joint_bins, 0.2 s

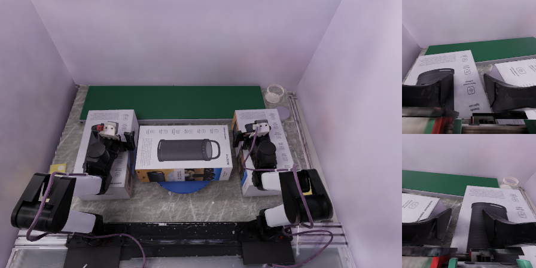R joints 6 81 15 63 -4 -1, 371 -257 138, 99 16 -5, 16 -99 1, 84. L joints -10 80 15 62 0 0, 368 240 138, 98 -17 -5, -17 -99 1, 84. Camera -184 -18 956, 55 -6 -83, -4 -100 5

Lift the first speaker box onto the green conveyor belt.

128 128 128 128 128 128 252 128 128 128 128 128 128 252
